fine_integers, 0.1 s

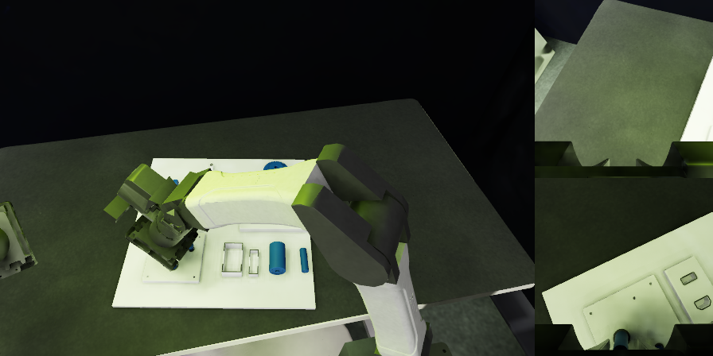R 270 109 42, 29 40 -87, 80 -60 -1, 32. L 237 330 157, 62 21 -76, 32 -95 0, 31. Camera -115 1 703, 64 -13 -76, -19 -98 0
26980,10936,4239,-25304,-12511,-6626,3170,23661,33045,15722,-28093,-4546,-10362,3067

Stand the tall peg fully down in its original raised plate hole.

26766,11081,3728,-25324,-12599,-6499,3129,23663,33071,15743,-28088,-4544,-10378,3052
